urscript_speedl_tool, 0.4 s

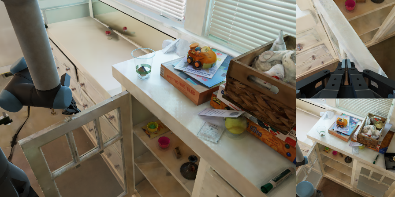R -297 642 739, 52 85 10, 19 0 -98, 1. Camera 908, 0 61 79, 100 0 0

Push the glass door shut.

speedl(in_tool([0.106, 0.154, 0.066, 0.14, 0.00, -0.20]), a=5)
rq_move(255)
